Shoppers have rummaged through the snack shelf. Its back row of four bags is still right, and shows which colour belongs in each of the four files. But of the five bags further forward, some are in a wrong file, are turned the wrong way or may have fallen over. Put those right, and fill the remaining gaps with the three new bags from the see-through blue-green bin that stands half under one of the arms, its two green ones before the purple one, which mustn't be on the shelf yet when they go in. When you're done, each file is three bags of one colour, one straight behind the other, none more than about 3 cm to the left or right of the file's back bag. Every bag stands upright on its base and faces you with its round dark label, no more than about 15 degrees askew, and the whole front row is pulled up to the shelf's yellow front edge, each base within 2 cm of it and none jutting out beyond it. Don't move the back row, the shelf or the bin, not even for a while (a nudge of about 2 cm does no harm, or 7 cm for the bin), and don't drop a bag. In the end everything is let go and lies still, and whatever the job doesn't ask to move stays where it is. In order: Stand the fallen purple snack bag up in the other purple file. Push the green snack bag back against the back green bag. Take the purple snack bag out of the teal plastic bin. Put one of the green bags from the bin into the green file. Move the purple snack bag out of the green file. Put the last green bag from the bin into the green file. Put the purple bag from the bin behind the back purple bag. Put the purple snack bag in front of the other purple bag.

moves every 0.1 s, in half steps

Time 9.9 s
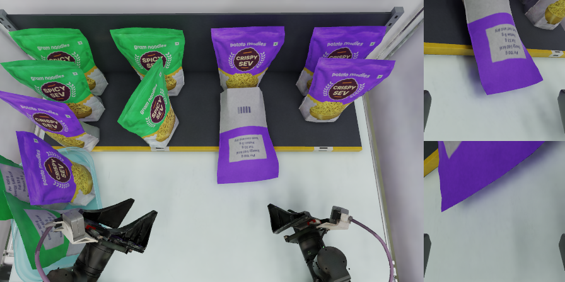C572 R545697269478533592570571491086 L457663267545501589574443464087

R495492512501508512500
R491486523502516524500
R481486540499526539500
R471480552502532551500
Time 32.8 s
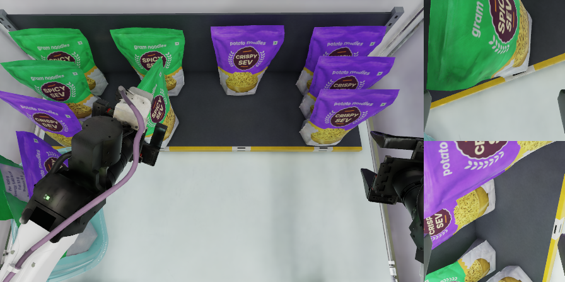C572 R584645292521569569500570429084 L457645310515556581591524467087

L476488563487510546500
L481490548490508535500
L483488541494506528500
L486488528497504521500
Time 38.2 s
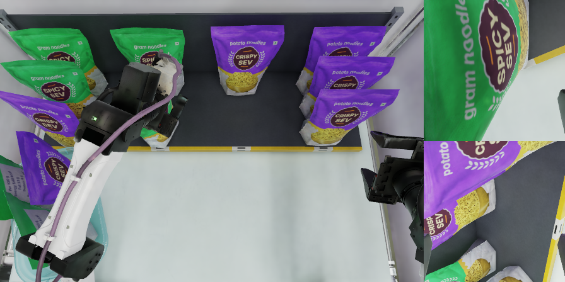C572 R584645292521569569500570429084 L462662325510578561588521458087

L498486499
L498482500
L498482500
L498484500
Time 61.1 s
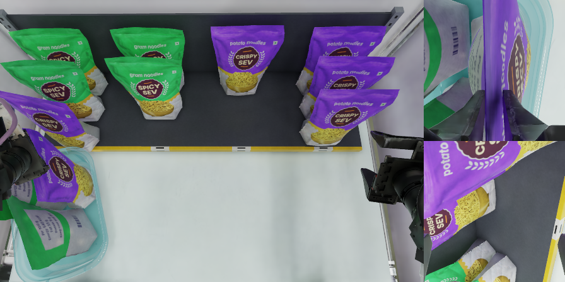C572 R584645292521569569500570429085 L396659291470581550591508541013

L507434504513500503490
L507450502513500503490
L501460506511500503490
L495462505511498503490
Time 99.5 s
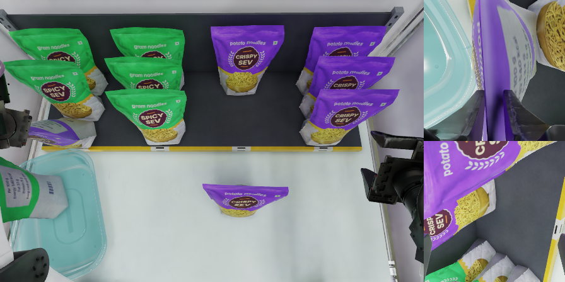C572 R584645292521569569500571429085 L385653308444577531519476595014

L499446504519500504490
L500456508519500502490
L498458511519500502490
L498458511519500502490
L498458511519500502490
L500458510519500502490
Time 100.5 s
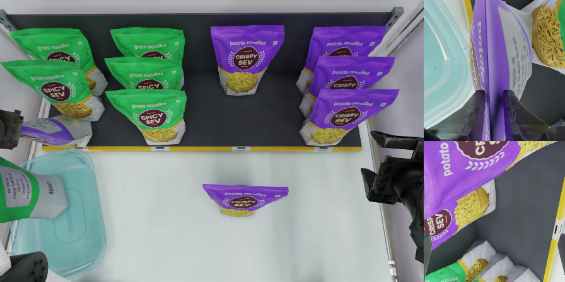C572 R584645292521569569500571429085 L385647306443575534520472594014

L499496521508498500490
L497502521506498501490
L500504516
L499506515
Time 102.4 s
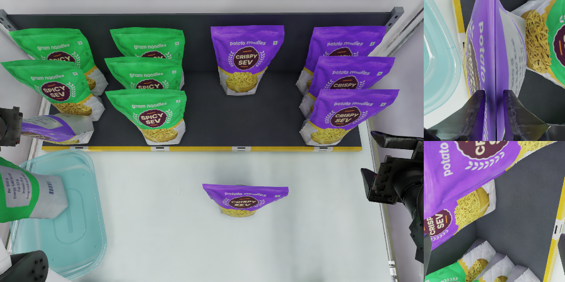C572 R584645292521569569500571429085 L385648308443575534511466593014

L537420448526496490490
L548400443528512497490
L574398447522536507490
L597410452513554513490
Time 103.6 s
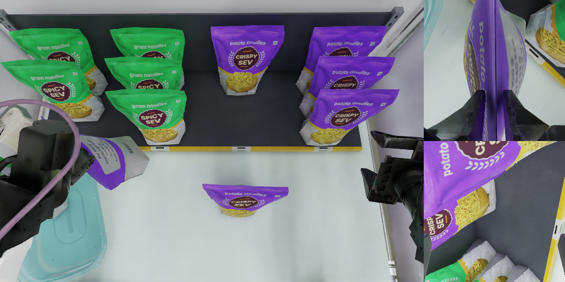C572 R584645292521569569500571429085 L431642290468571562575479563014

L608566402477524508490
L594568397478516503490
L578556405484510502490
L564546417489508498490
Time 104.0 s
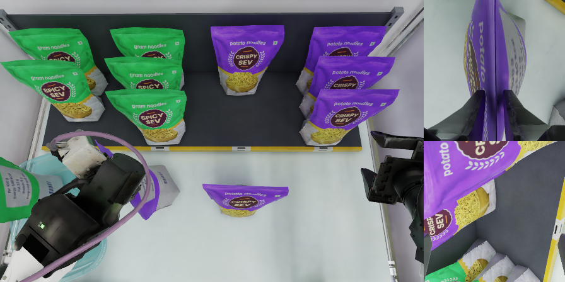C572 R584645292521569569500571429085 L451653278477577559583484554014

L531542443
L506546466499502502490
L484540477
L478534478499500506490
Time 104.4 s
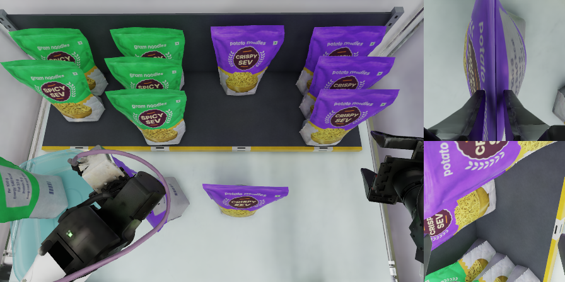C572 R584645292521569569500571429085 L454661274478579558583484553014

L481514482499500506490
L484504485
L486498485499502506490
L484500483498502507490
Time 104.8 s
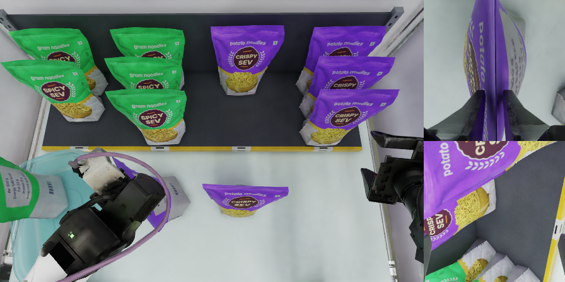C572 R584645292521569569500571429085 L455662274479578559582482554014

L483500481498502509490
L481502480496502509490
L483500481496502509490
L486502483496502507490
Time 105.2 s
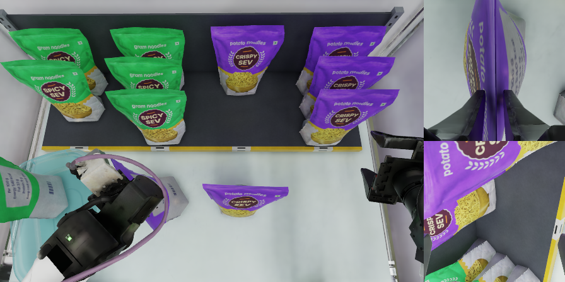C572 R584645292521569569500571429085 L453662273478578559583483554014

L490502486496502507490
L494504491497502505490
L497504495
hold
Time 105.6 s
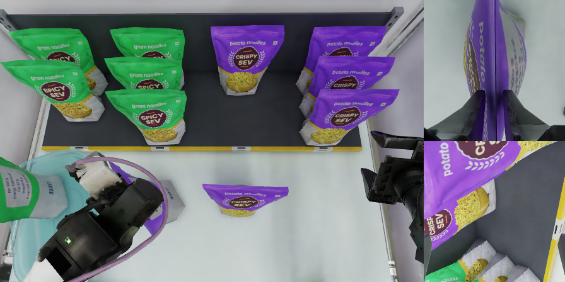C572 R584645292521569569500571429085 L452662272476578558583486553014

hold
hold
hold
L502498501500500500540
L505498503500500500540
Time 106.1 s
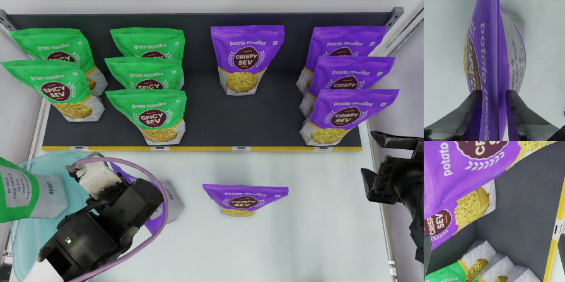C572 R584645292521569569500571429085 L452662272476577559583485553034

L516492506501500498540
L528494506499500494536
L547488509498498490532
L563490514497496488520
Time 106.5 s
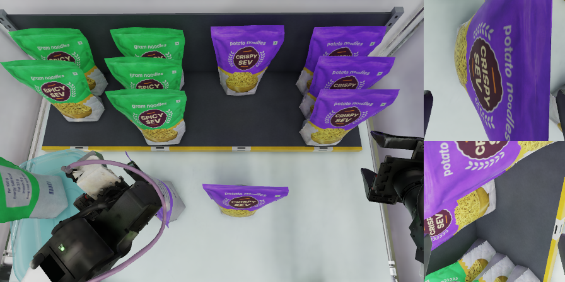C572 R584645292521569569500571429085 L456657273480574564583478552085

L550478496500496484500
L529468474503498479500
L501454452506498474500
L486438442511498469500
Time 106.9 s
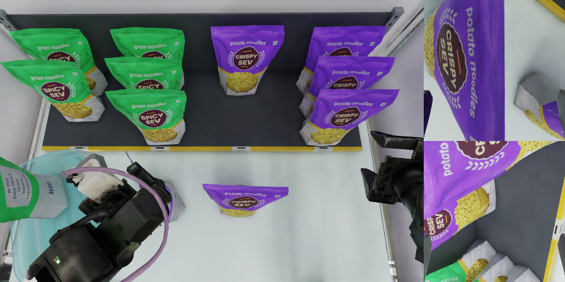C572 R584645292521569569500571429085 L460650271488572569579465550085

L477456431505498476500
L477486429497500486500
L482520441487500499500
L486538452483500506500
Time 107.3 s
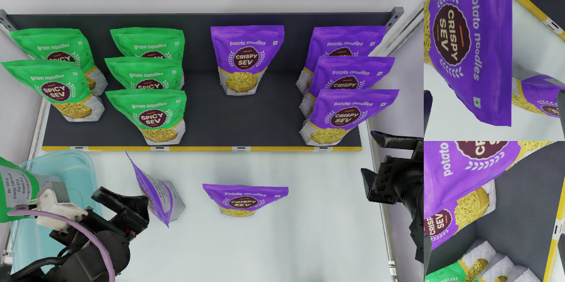C572 R584645292521569569500571429085 L456641262497567574574452546085

L492544469482498511500
L497540480484498510500
L501536487484498510500
L502534491486500510500
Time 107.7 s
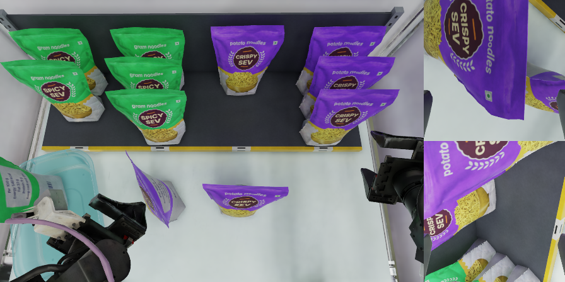C572 R584645292521569569500571429085 L455642260495567574574453548085

L502532493485500508500
L504532493485502508500
L504530493485502508500
L507526494487502505500
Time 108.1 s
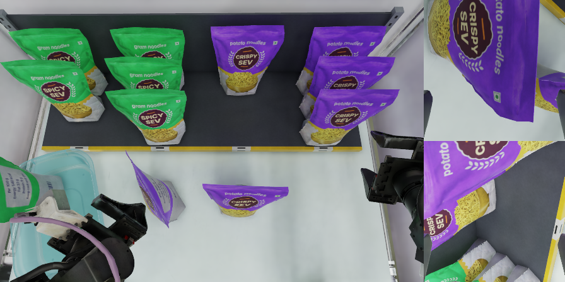C572 R584645292521569569500571429085 L455644259493569572575457549085

L507518496490502502500
L507510496494502499500
L503502497
hold
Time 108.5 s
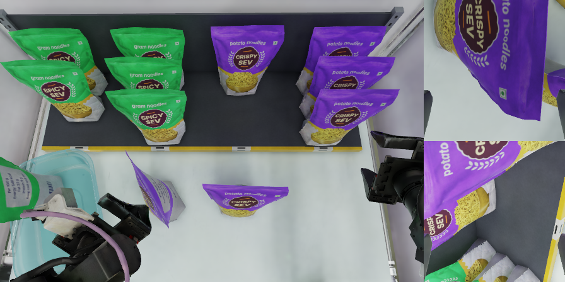C572 R584645292521569569500571429085 L455646259493572569576459550085

hold
hold
hold
hold
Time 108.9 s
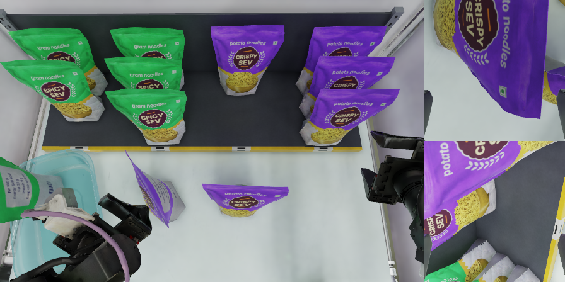C572 R584645292521569569500571429085 L456646258493572569576459550085

L484500502496506507475
L468504504492512516475
L435502514486516526482
L412500517481520533500
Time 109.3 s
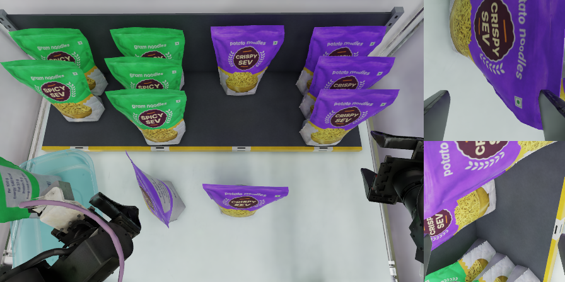C572 R584645292521569569500571429085 L450648260489575565579467552061

L380494525478524538500
L363488529477528541500
L348484535476530539500
L345482538478532538500
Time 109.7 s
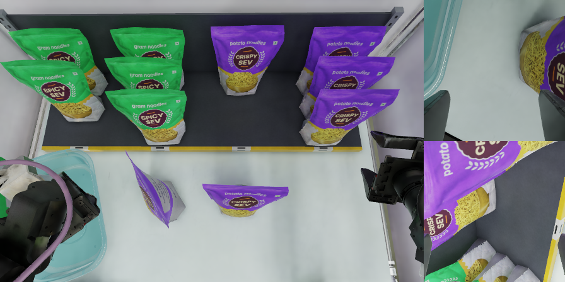C572 R584645292521569569500571429085 L425648265475580554583488555061

L345480542483534533500
L347480549487536530500
L354478550494538524500
L358474553501538522500
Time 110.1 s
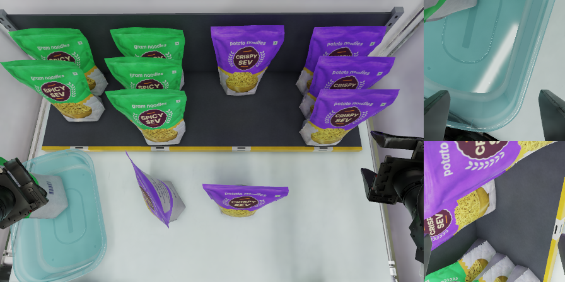C572 R584645292521569569500571429085 L399648269468584545585504552061

L376474549507538519500
L390472545511536518500
L409472541514532515500
L423472537516526515500
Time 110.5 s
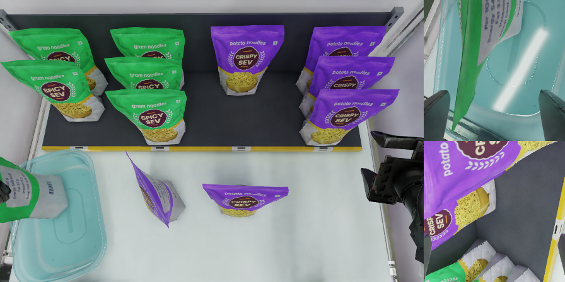C572 R584645292521569569500571429085 L380648271468583545589509545061

L442474533515520511500
L453472528515514511500
L471472526514512509500
L483474525514510507500
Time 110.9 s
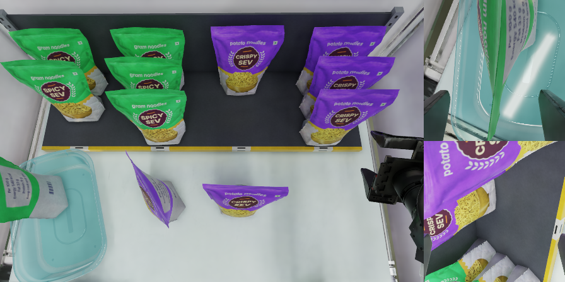C572 R584645292521569569500571429085 L374648272469582547590510542061

L491472523514508507500
L493474522514508507500
L493474522514506507500
L493474522514506507500
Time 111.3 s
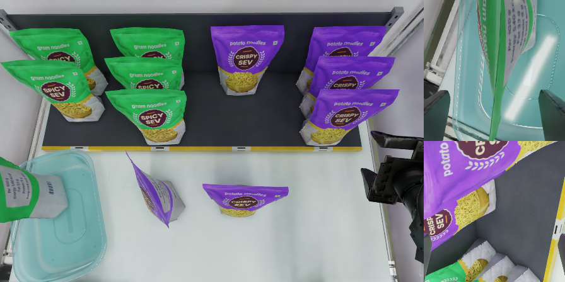C572 R584645292521569569500571429085 L374648272469582549591510540061

L494476518512504505500
L495482514509502504500
L498492507
hold
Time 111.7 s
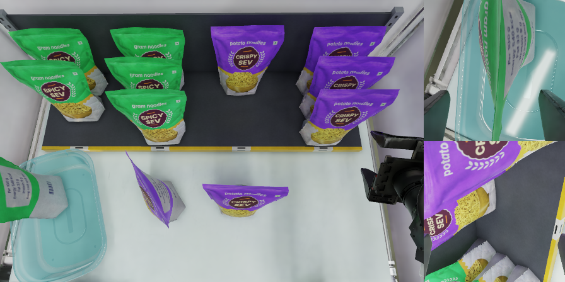C572 R584645292521569569500571429085 L373645275468578554591510539061

hold
L501504498
L501504496
L501504496
L501504498
L501504498
L501504498
L501504498
L501504498
L497518503499500496500
L494532510501500494500
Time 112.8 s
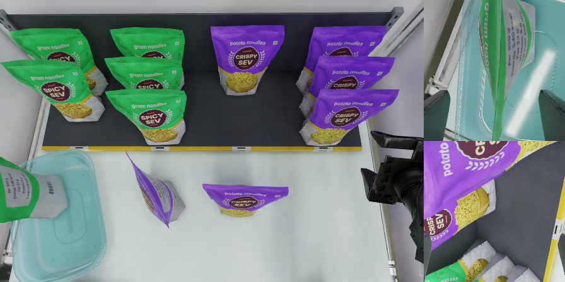C572 R584645292521569569500571429085 L373646275469579553591510539061

L487556515503500489500
L483564525507500486500
L484562527512502489500
L487550530515502492500
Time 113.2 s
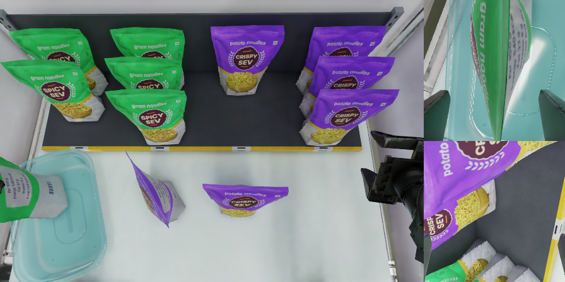C572 R584645292521569569500571429085 L370659276475582551591503540061

L491536531516502496500
L493524529515502501500
L495504522513502503500
L497494515511500503500
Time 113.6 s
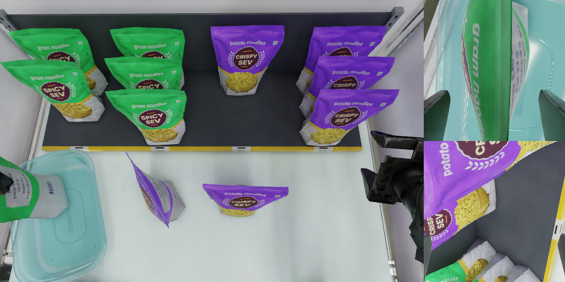C572 R584645292521569569500571429085 L369665279477582553592501539061

L498484509511500503500
L501486506509500502500
L502488501506500501500
L504490501
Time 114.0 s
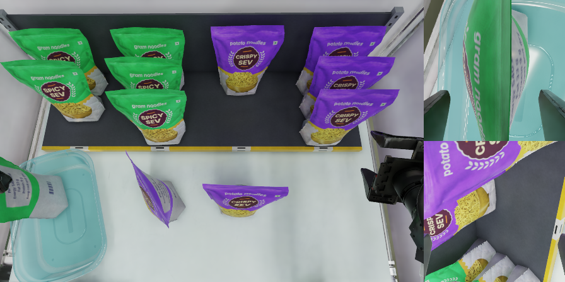C572 R584645292521569569500571429085 L369664280476580555592501539061

L504492499
L502494500
hold
hold
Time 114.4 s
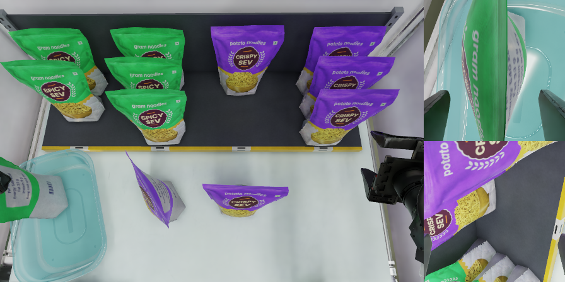C572 R584645292521569569500571429085 L369663280476579556592500539061

hold
hold
L500504500500500500460
L500506500500500500460
L500506500500500500460
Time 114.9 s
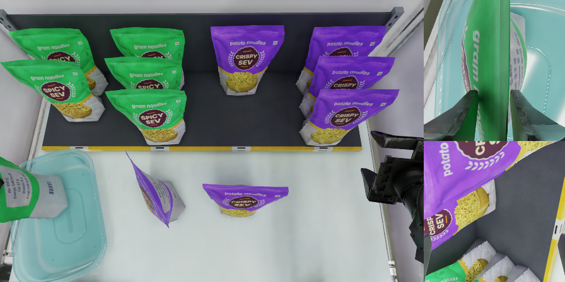C572 R584645292521569569500571429085 L369664280476579556592500539023

L500502502500500500477
L502502501500502500482
L507504502500502498484
L507504502500502498484
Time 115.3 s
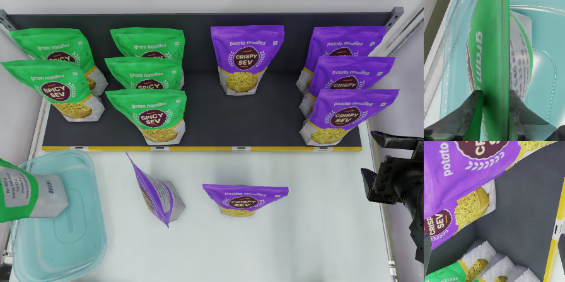C572 R584645292521569569500571429085 L368664280474579556591501540016

L507504502500502498485
L512492497497502495490
L515478492494502493490
L513458493496500493490
L511440495497498495490
L505434505504494501490
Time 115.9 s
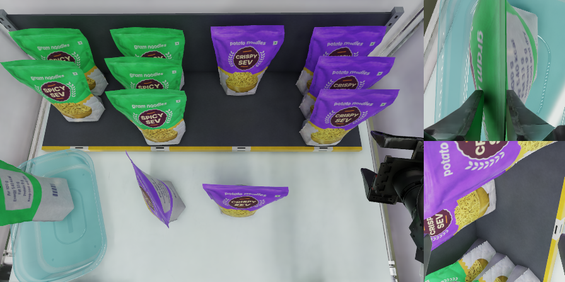C572 R584645292521569569500571429085 L370661278478582552591499541016

L501432514512492505490
L499446515512494507490
L499458515510496508490
L497464513508498508490
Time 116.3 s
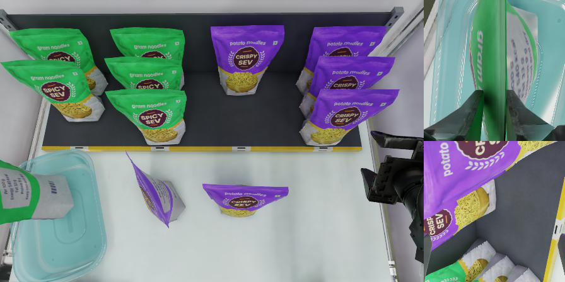C572 R584645292521569569500571429085 L370658278477582553590497543015

L495464514509498510490
L493464514509500510490
L493464514509500510490
L493466514509500510490
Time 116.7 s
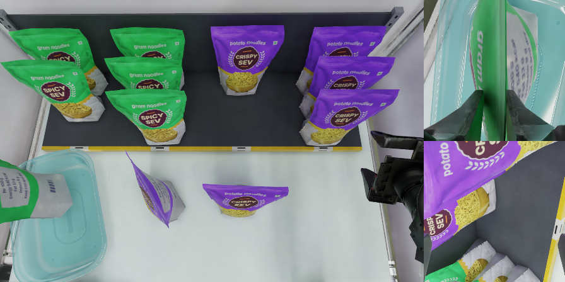C572 R584645292521569569500571429085 L370656279476581554590498544015

L493478512506500507490
L494490508
L495498505
L495500503
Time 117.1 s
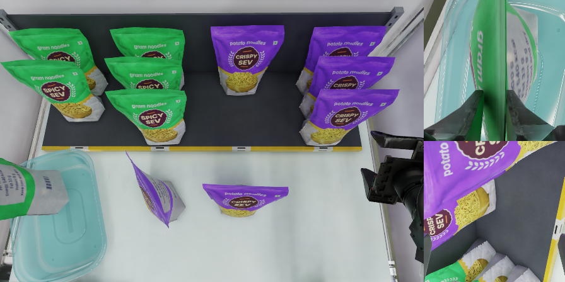C572 R584645292521569569500571429085 L370654279474579555590499544015

L497500503
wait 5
L504488491501482498490
L510480481501464494490
L521456474506440490490
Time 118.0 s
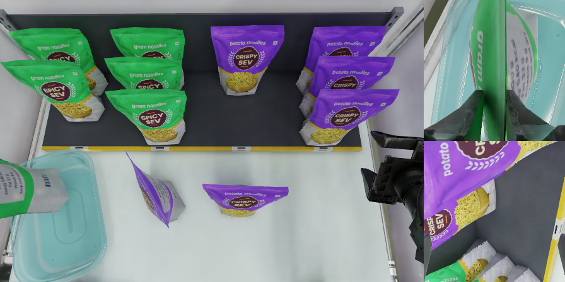C572 R584645292521569569500571429085 L370652279470579554586498551015

L533438465511426487490
L537426473524414482490
L537422481534406477490
L529434501545402473490
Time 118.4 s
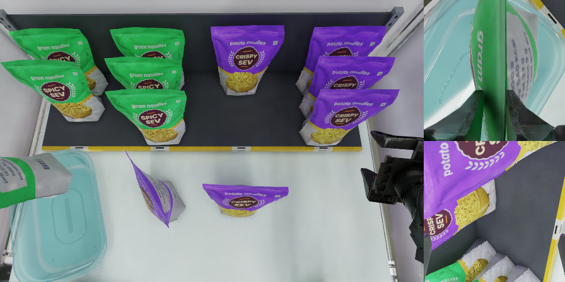C572 R584645292521569569500571429085 L376639279457574552564484576015

L522444523552400469490
L515470546554402466490
L508486560553404464490
L508508566546412468490
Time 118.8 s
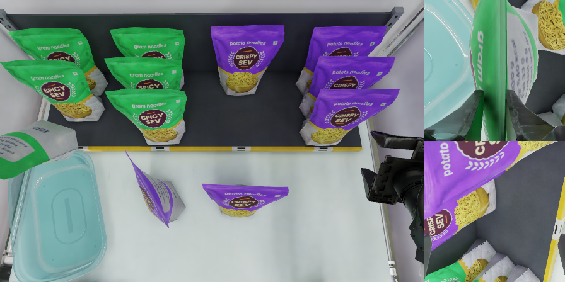C572 R584645292521569569500571429085 L381634287447570549526458587015

L508520568539418474490
L511546561518438489490
L514566556498454500490
L509574545485474508490
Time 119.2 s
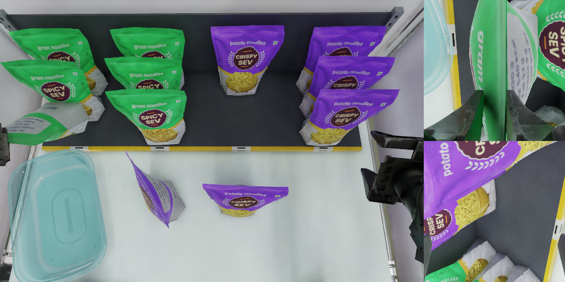C572 R584645292521569569500571429085 L387642299443572540502452588015

L502578534480486511490
L494564518482492511490
L490548509486494510490
L486526503492494510490
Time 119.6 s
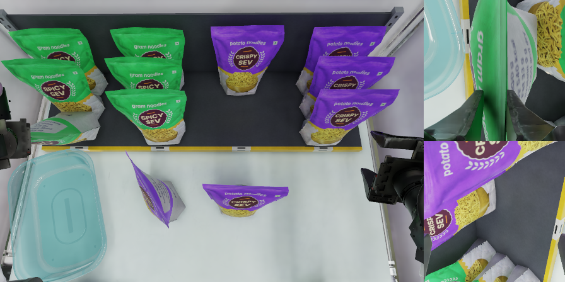C572 R584645292521569569500571429085 L389652303443575533502461592015

L485514497497494511490
L484508494498492511490
L484506494498494511490
L484500492498494511490
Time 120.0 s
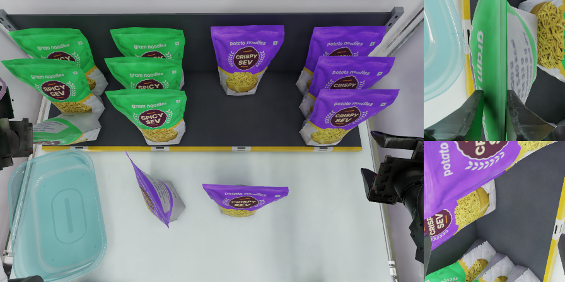C572 R584645292521569569500571429085 L389653304443576533502462592015

L486500491498494511490
L486498491498494511490
L487496491500494508490
L491494490499496506490
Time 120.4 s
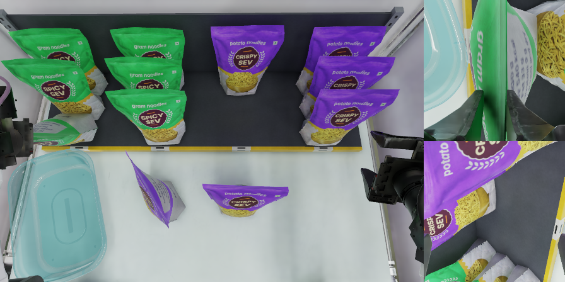C572 R584645292521569569500571429085 L387654304440574531502463593015

L496492491
L500492492
L502492493
L502494493
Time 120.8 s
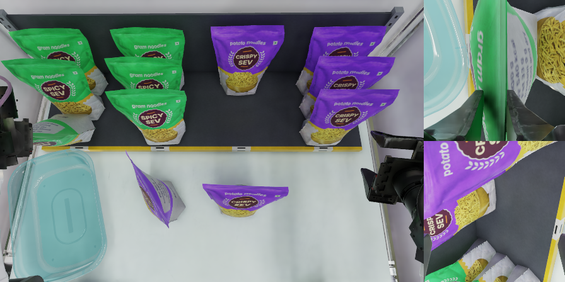C572 R584645292521569569500571429085 L387654304439573530502463593015

L502494493
L502494493
L501496494
L501500496
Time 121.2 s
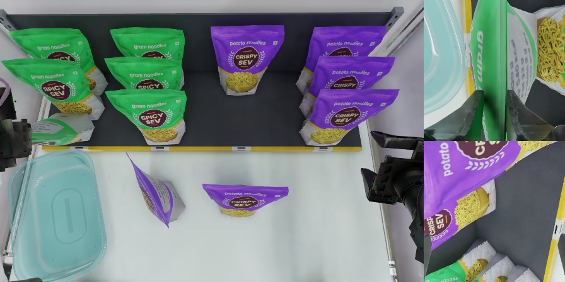C572 R584645292521569569500571429085 L387653303439573531502462592015

hold
hold
hold
hold
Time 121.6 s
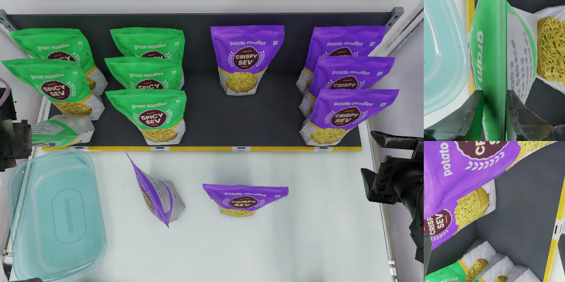C572 R584645292521569569500571429085 L387653302439573530502463593015

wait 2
L500512508498500499490
L499524515494500499490
L500534518491500498490
L499542523489500498490
L499544523487500499490
L499544523487500499490
L500534518491500498490
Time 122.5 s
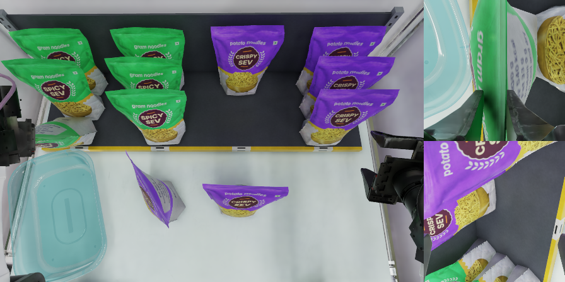C572 R584645292521569569500571429085 L387657304439574528502466594015

L500524516494500499490
L501518512
L501518512
L501518512
L501518512
L501516512
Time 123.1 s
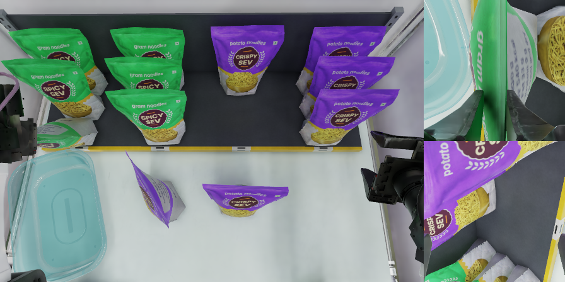C572 R584645292521569569500571429085 L387658305439575526501468595015

L500512510
L499502504
hold
hold
L498498500500500500540
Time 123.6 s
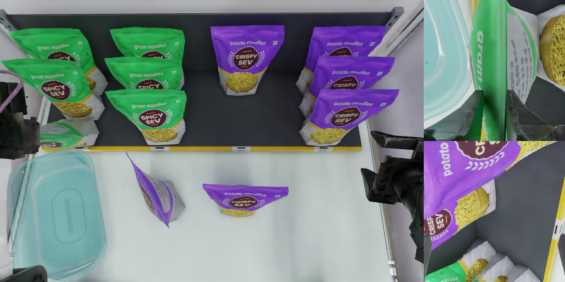C572 R584645292521569569500571429085 L387659306439575526501468595017

L499498502502500500540
L499498515504500501540
L504514516500502498534
L508514535503502497530
